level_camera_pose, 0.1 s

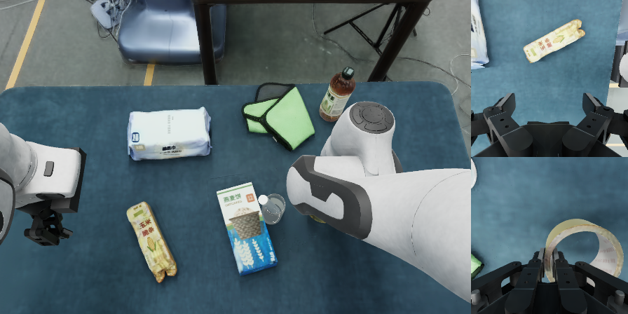R 211 786 262, 0 100 -1, 5 -1 -100, 9. L -308 585 153, -1 100 -1, 4 -1 -100, 85. Camera 885, -1 92 40, 100 1 0
R553697316500600499505499400009 L423646288499600499504499400085

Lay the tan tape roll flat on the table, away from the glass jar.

R560692305500600500511500401000
